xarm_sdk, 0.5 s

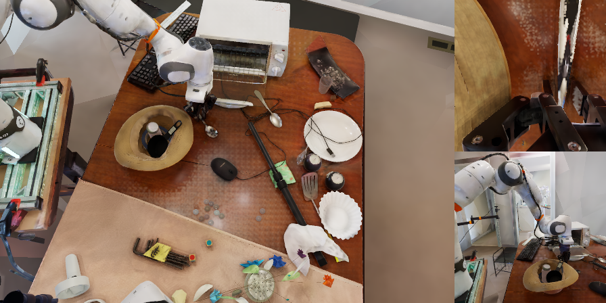R 611 109 16, -7 -15 -99, 87 48 -14, 27. Camera 660 -554 1078, 4 43 -90, 100 -8 0
arm.set_servo_cartesian([610.9, 108.6, 15.6, -171.9, 5.6, 119.8])
arm.set_gripper_position(264)

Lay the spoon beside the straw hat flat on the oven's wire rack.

arm.set_servo_cartesian([615.5, 112.6, 13.1, -173.7, 3.8, 120.2])
arm.set_gripper_position(1)
